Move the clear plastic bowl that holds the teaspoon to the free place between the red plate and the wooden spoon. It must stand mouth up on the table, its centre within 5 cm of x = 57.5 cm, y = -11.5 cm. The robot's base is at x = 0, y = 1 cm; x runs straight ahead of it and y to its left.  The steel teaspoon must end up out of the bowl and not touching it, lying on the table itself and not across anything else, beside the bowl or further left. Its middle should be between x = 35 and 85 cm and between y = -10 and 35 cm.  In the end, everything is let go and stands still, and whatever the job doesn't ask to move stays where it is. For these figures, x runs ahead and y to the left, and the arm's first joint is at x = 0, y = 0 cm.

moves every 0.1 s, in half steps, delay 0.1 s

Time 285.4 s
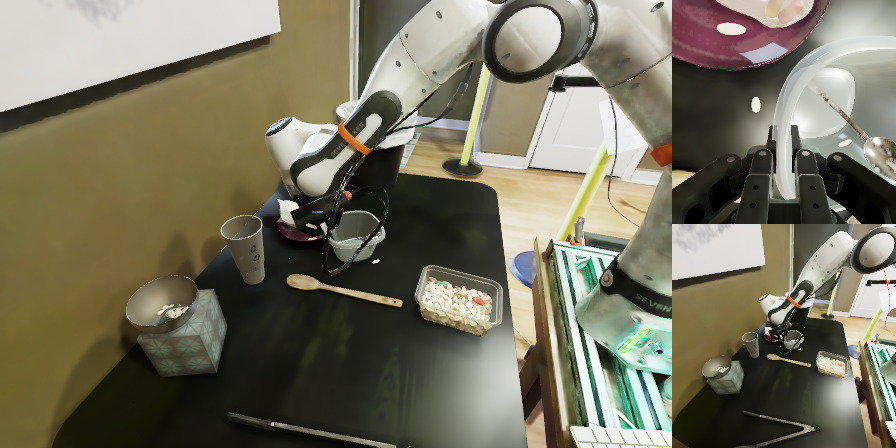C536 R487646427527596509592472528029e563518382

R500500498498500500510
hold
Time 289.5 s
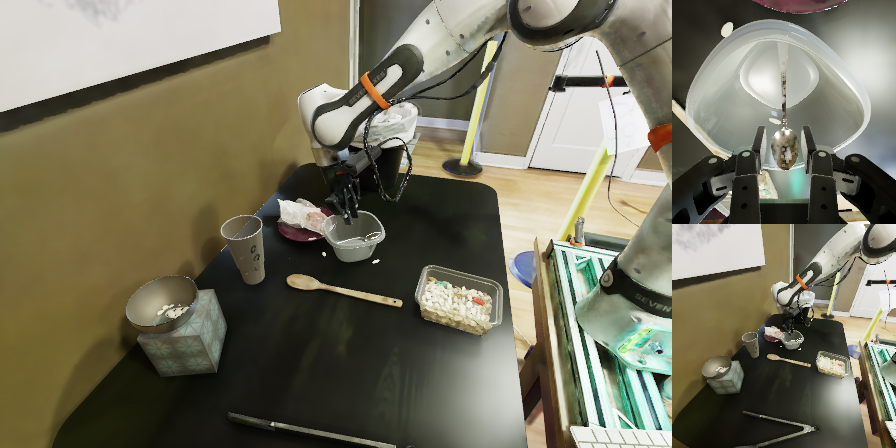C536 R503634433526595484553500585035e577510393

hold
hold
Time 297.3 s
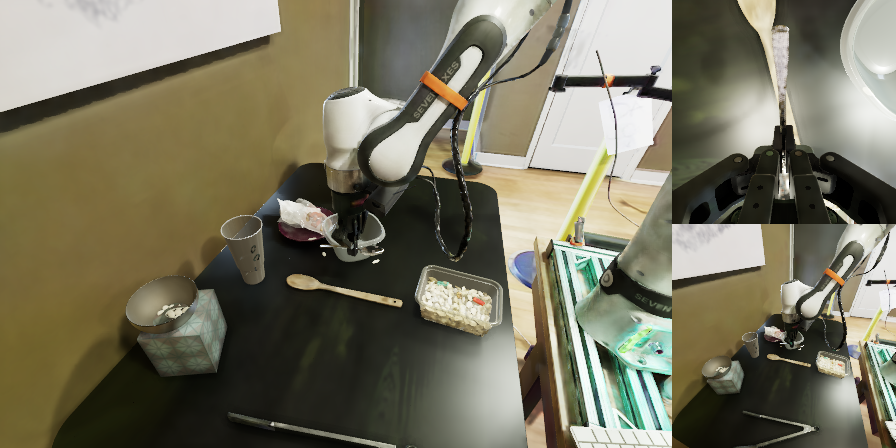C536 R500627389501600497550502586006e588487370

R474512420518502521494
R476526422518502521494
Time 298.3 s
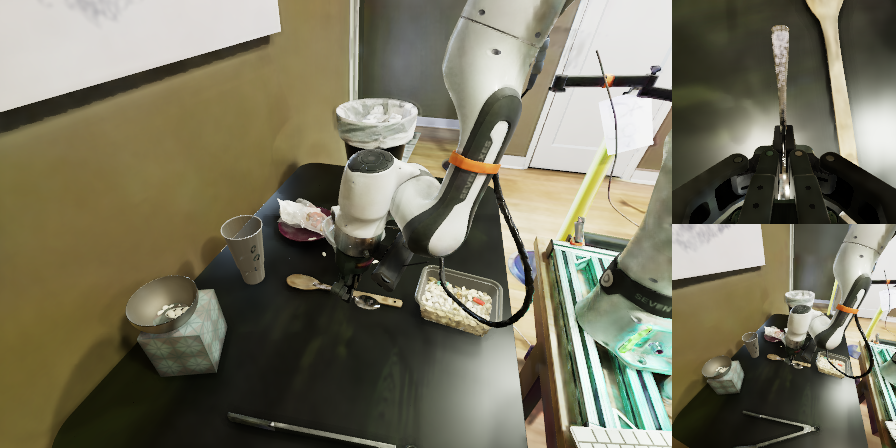C536 R497646371488599507551500586006e575494365

R478544497
R478538497
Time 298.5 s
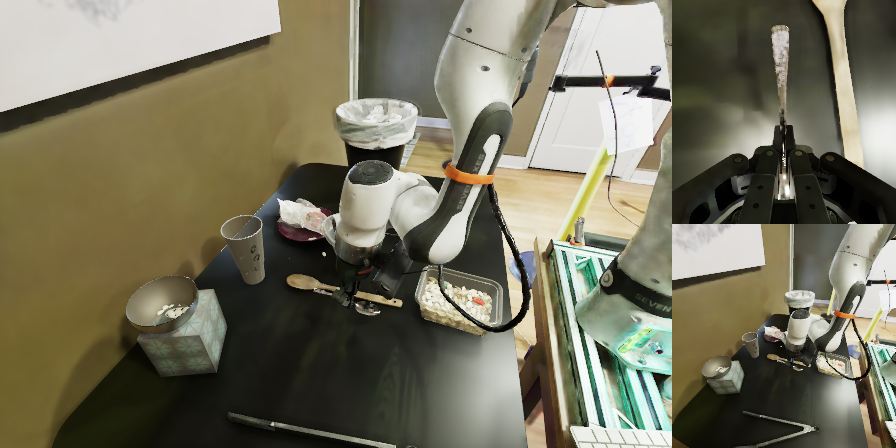C536 R497650372488599507551500586006e573496365

R480536497
R483530496
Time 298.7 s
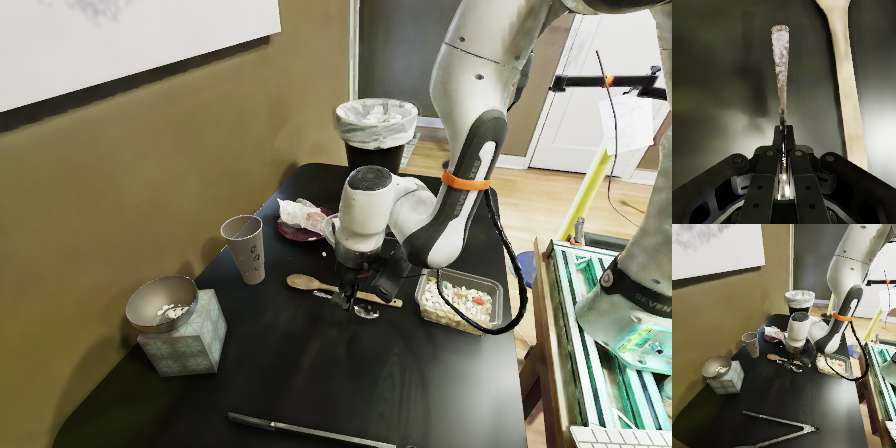C536 R497652372488599507551500586006e571498365

R483528496
R483524496
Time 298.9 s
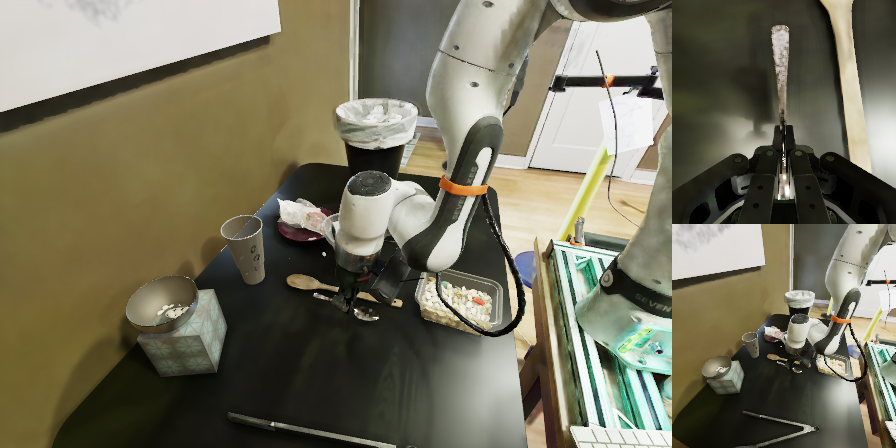C536 R497654372488599507551500586006e570499364

R483524496
R483524494
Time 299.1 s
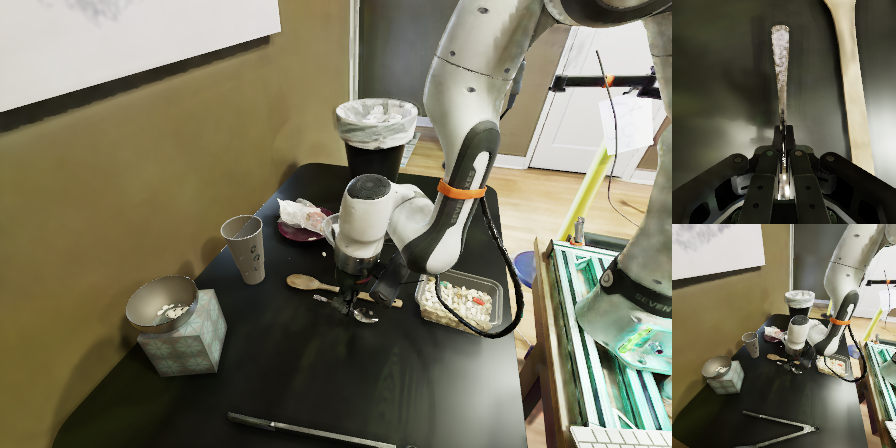C536 R496656372488599507551500586006e569500364

R485524494
R485520494
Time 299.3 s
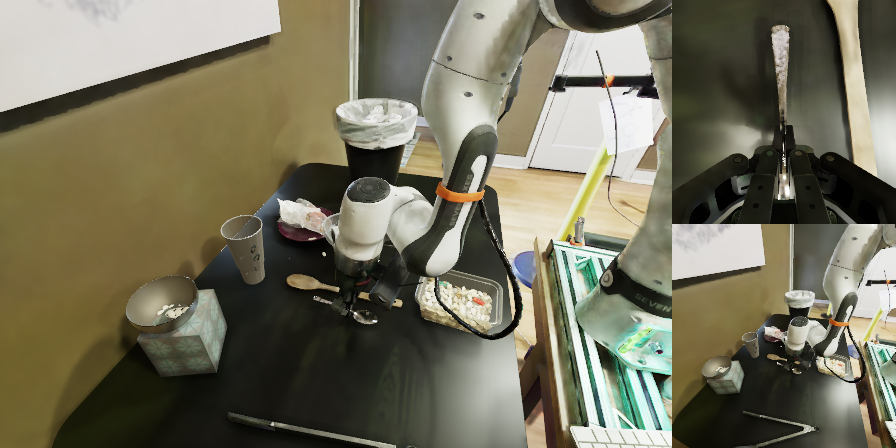C536 R496657372488599507551500586006e568501364

R485514494
R485508494
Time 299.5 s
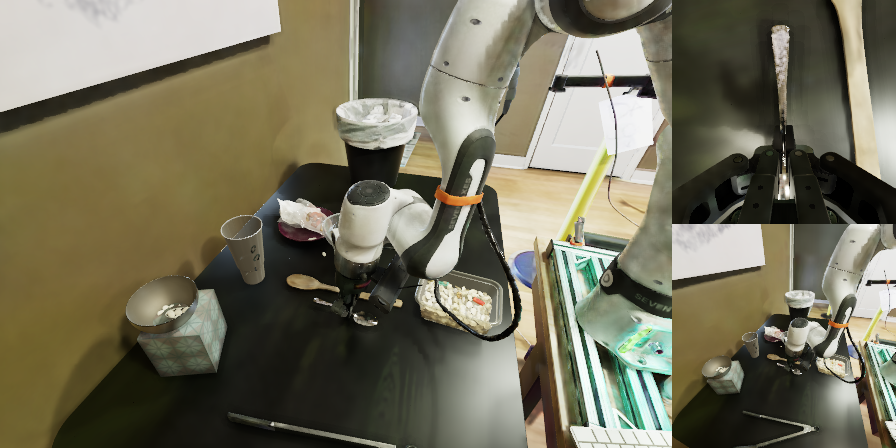C536 R496658372488599507551500586006e567502364

R485504494
R487504495
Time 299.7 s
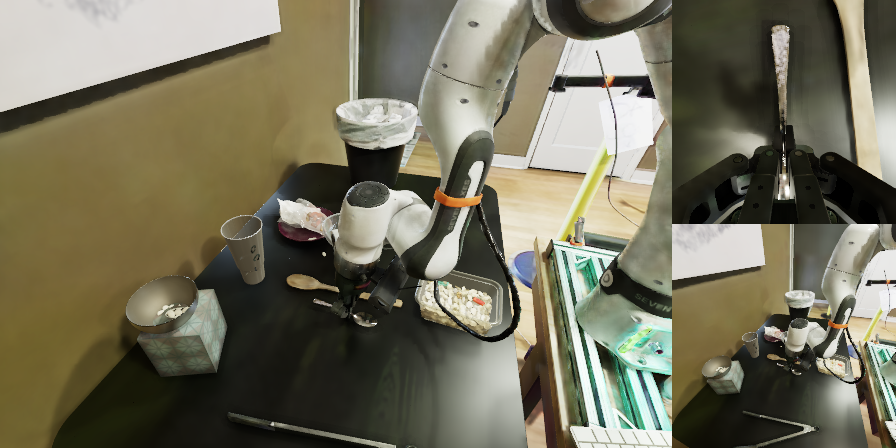C536 R495659372487599508551500586006e566503364

R489504495
R493504496
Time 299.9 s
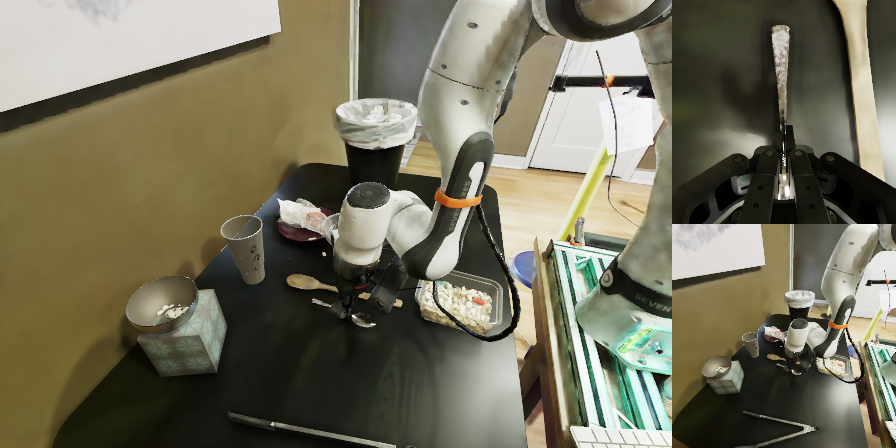C536 R495659371486599508551500586006e566503363

R496502499
hold
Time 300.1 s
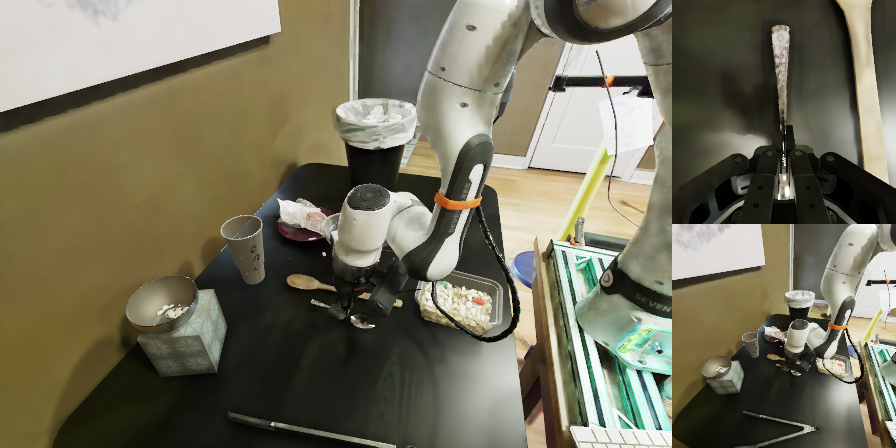C536 R494659371486599508551500586006e566503363

hold
R502498500500500500523
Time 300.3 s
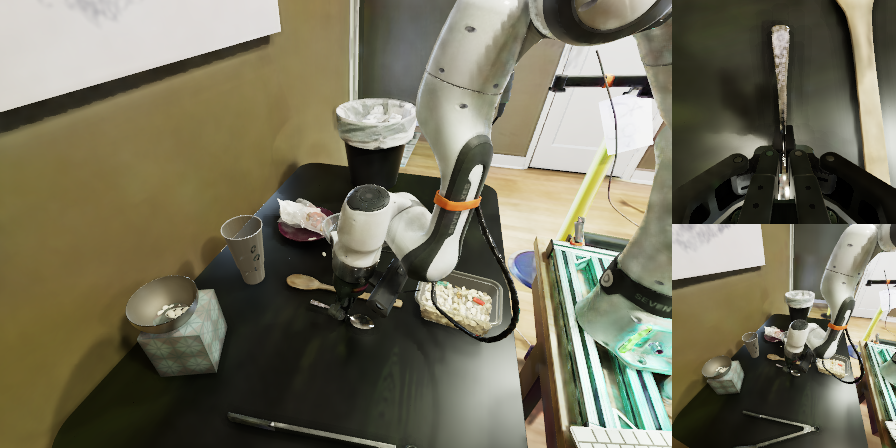C536 R494659371486599508551500586006e566503363

R502500500500500498523
R502500499500500498522
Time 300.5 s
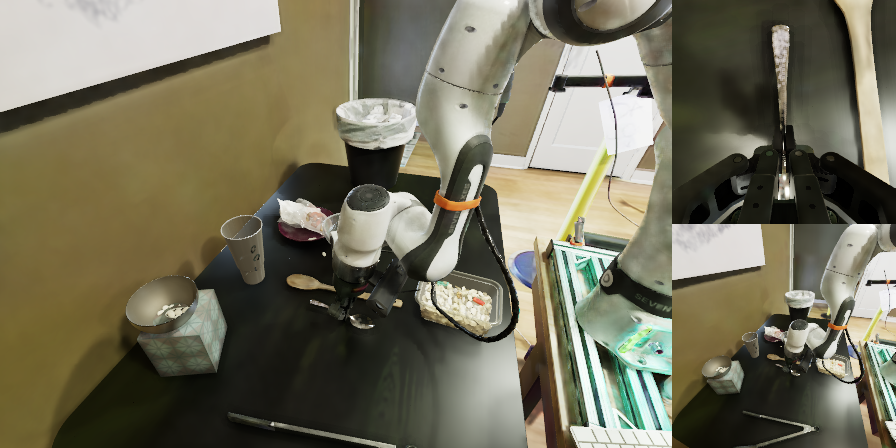C536 R494659371486599508551500586016e566503363

R502500500500500498512
hold
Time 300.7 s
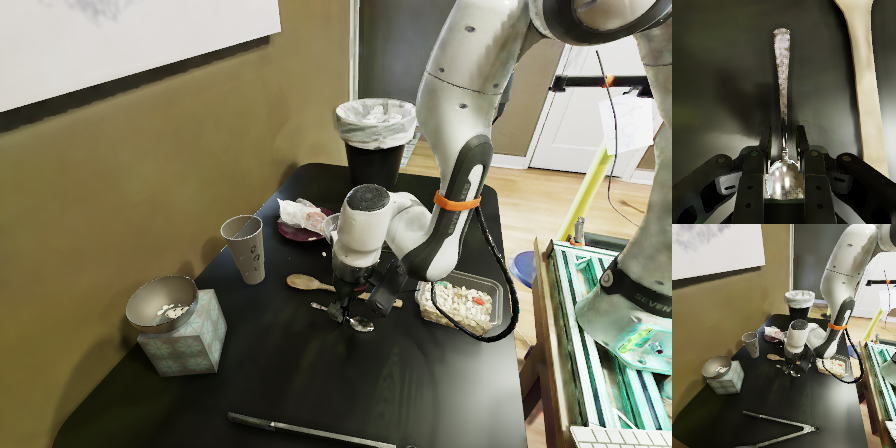C536 R494659371486599508551500586029e566503363

hold
hold
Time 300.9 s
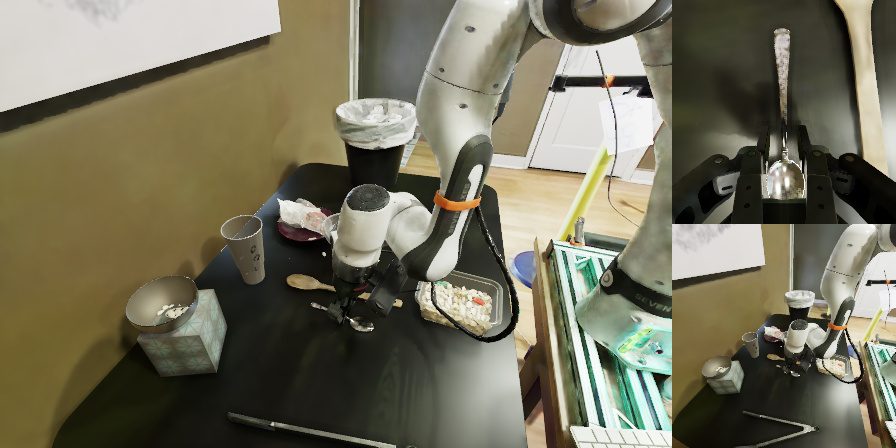C536 R494659371486599508551500586029e566503363

hold
hold
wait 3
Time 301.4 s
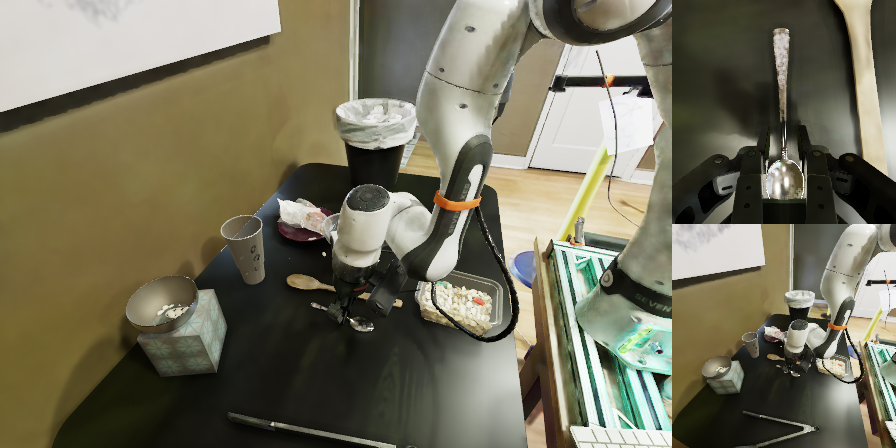C536 R494659371486599509551500586029e566503363

R500480498
R500462498
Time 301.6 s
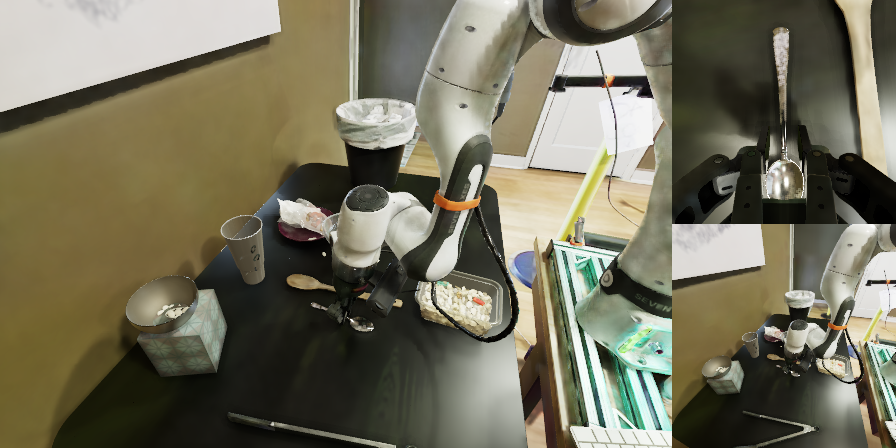C536 R494659371487599509551499586029e566503363

R502424500498500500509
R503390503498500501509
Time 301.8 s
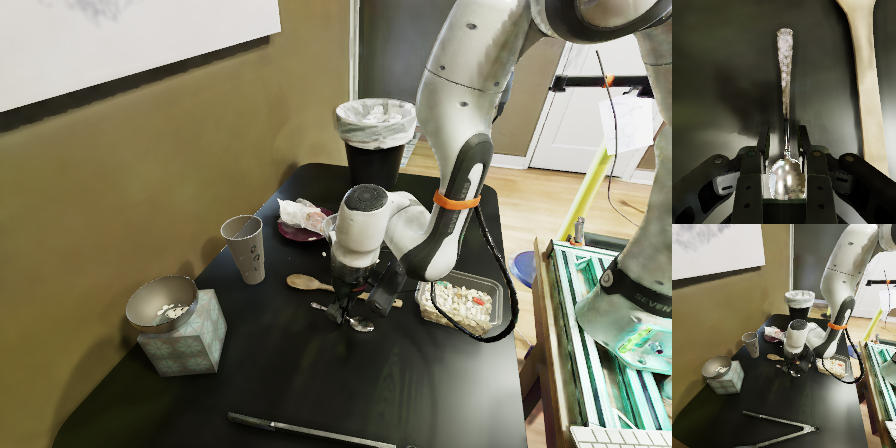C536 R493657370487599509551499586030e567502364

R509372506498500501526
R519368507500498500518
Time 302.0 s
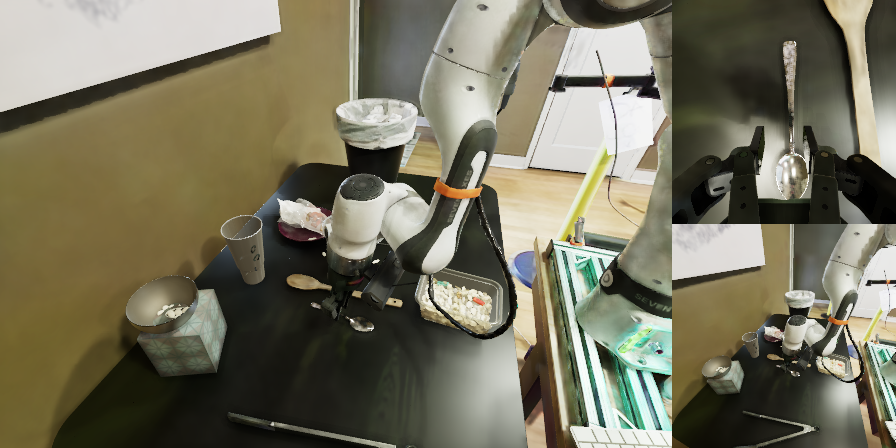C536 R491649371486599508552500585040e571497364

R526374502500498498535
R529380499499498498526
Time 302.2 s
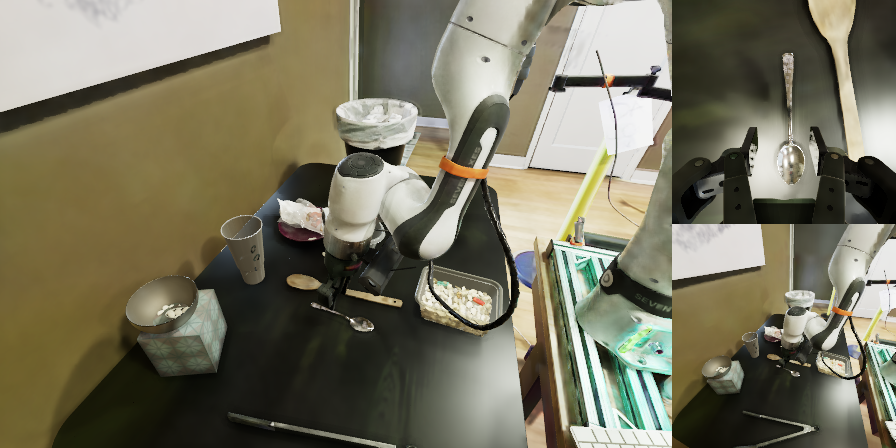C536 R491640371486599509552500585059e577492364

R530396497499498498530
R529408499498498500520
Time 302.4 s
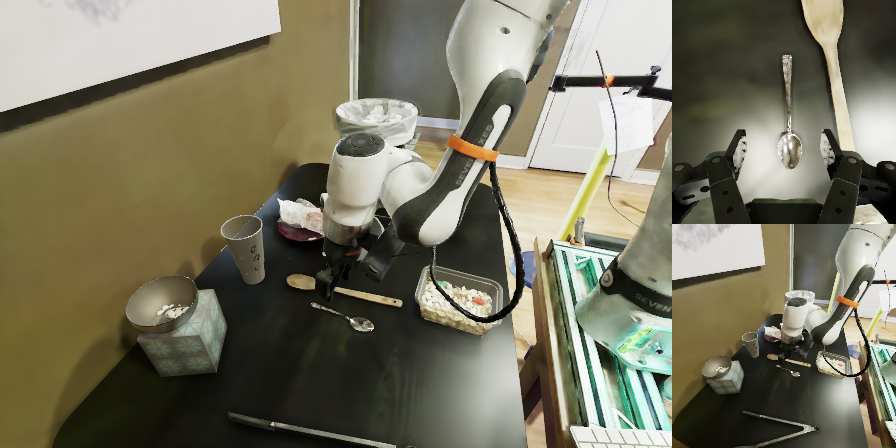C536 R491632371486599509552500585078e582488363

R527438500498496500510
R526464502
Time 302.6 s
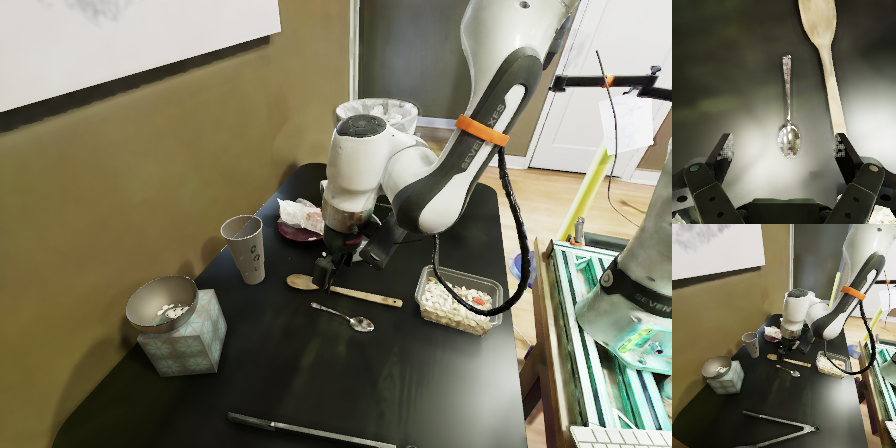C536 R492625371486599509552500585089e587485361

R522484501
R520494501
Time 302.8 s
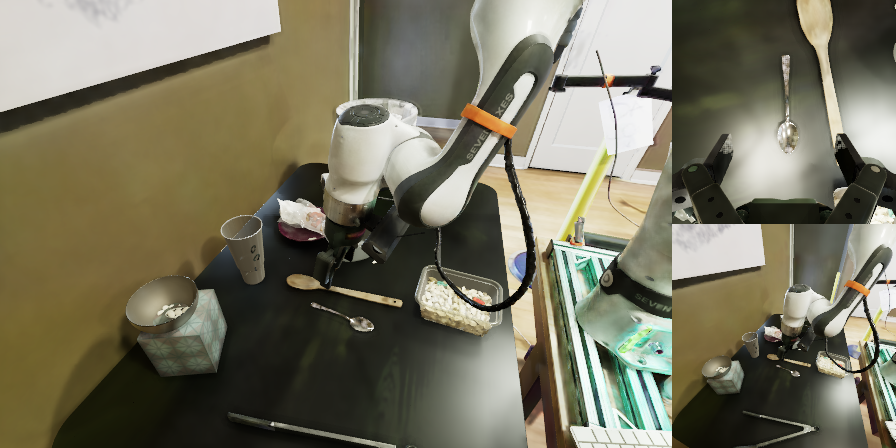C536 R492625371486599509552499586088e588484361

R516496500
R514494501
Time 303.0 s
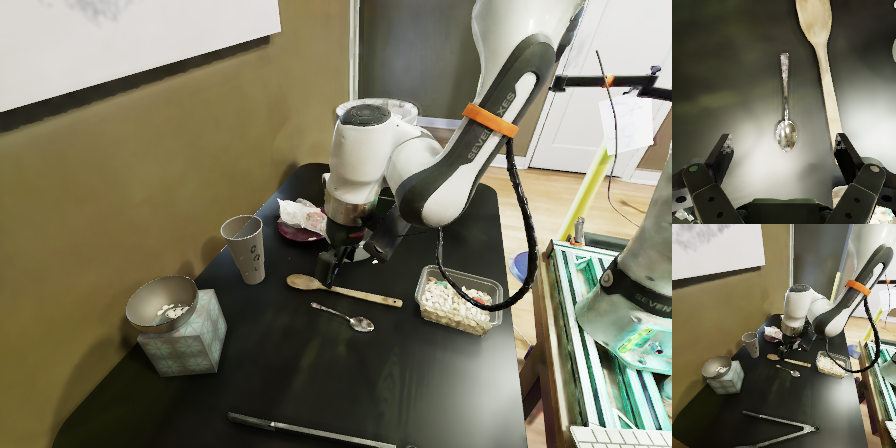C536 R493625371487599509552500586088e588484361

R512492503
R508492502
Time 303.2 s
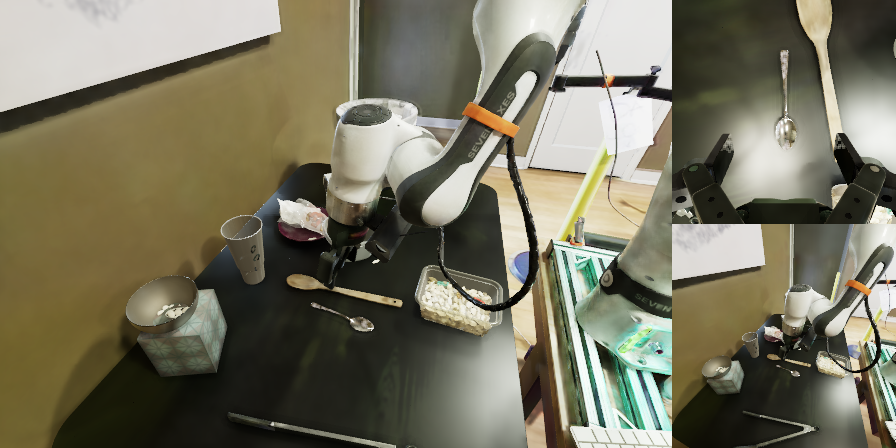C536 R494625371487599508551500586088e589484361

R504494501
hold
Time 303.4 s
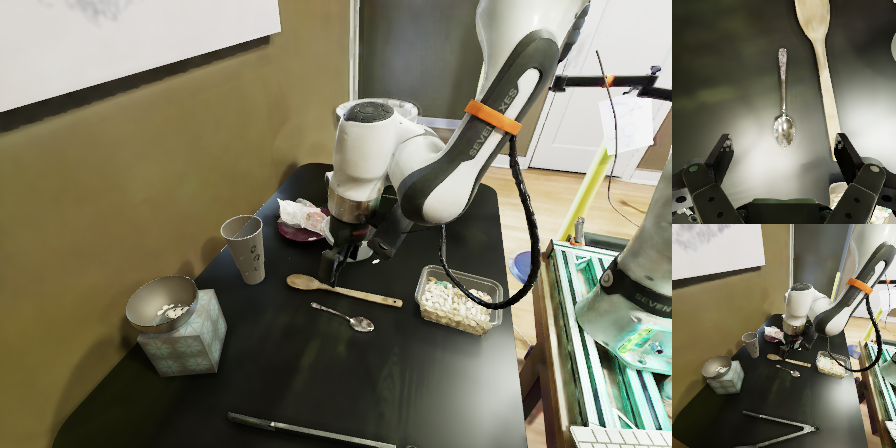C536 R495624371487599508551500586088e589483361

hold
R496502499
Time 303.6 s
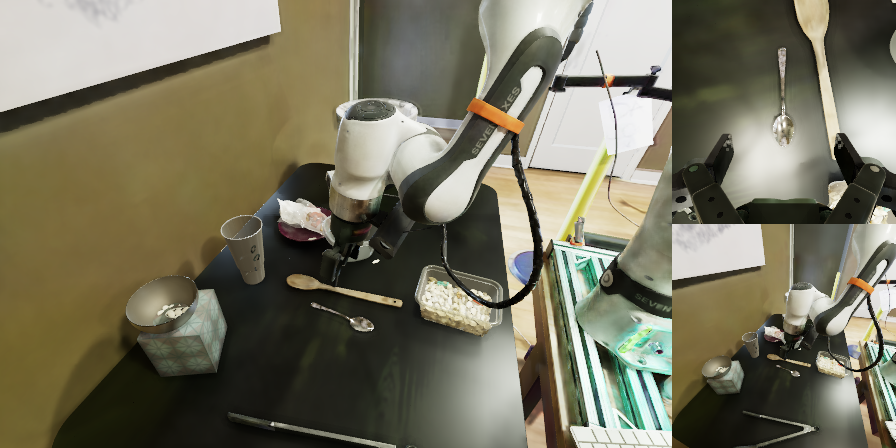C536 R495624371486599508551500586088e590483360

R496502499
R496502499
R496502499
R496502499
R496502499
R496502499
R496504499
